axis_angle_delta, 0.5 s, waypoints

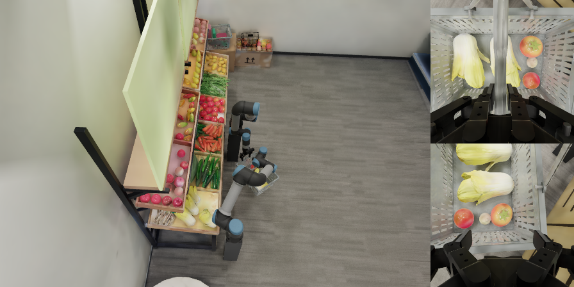R -114 -206 240, -9 30 -95, 81 57 10, 85. L -238 -105 276, 0 0 -100, 61 -79 0, 17. Camera 146 1296 2679, 2 -56 -83, -100 -5 1

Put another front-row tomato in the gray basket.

right position: 13.2 -7.9 16.1; rotation: -0.17 0.14 -0.98 39.3; gripper: 8.5
left gripper: 0.0
